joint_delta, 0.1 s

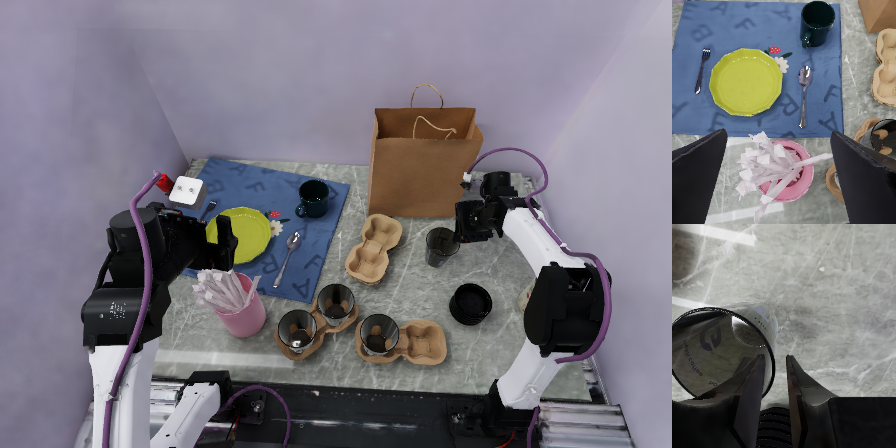R joints 1 107 83 -39 -12 -5, 419 -260 97, 44 23 -87, 20 -97 -15, 20. L joints 4 51 80 -56 12 6, 238 288 351, 89 -16 -44, -17 -99 1, 87. Camera -120 39 935, 56 3 -83, 5 -100 0

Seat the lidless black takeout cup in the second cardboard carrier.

R501492498503505498499 L500500500500500500501
